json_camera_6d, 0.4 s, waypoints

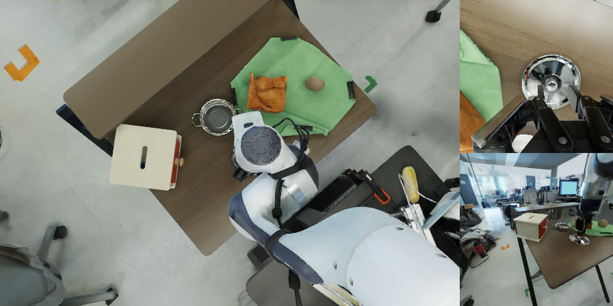R 55 13 961, 1 8 100, -54 84 -6, 39. Camera 1003, 0 -8 -100
{"arm": {"position": [0.055, 0.013, 0.961], "rotation": [0.844, 0.534, -0.051, -0.536, 0.842, -0.059], "gripper": 0.039}}

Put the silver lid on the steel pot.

{"arm": {"position": [0.053, 0.014, 0.984], "rotation": [0.844, 0.534, -0.051, -0.536, 0.842, -0.064], "gripper": 0.039}}
